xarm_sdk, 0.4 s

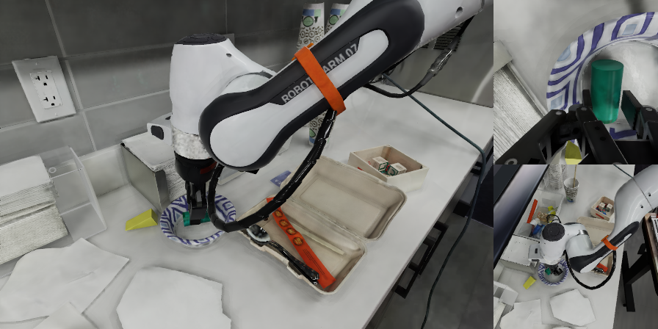R 716 188 31, 15 1 -99, -73 68 -10, 36. Camera 393 495 431, 45 -71 -54, -84 -54 1
arm.set_servo_cartesian([716.0, 187.8, 31.1, -174.0, 6.3, -132.2])
arm.set_gripper_position(347)

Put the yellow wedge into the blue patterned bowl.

arm.set_servo_cartesian([714.0, 187.2, 32.7, -174.0, 6.2, -132.1])
arm.set_gripper_position(432)
